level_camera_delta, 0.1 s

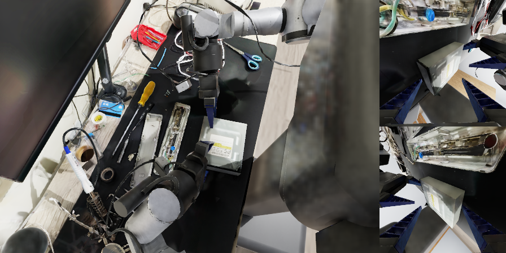R 74 627 312, 3 68 -74, 19 72 67, 103. L 57 625 184, 44 63 64, 14 -75 64, 103. Camera 690, 0 91 42, 100 0 0

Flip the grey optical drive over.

R495500500500500498500 L495500501500500500500
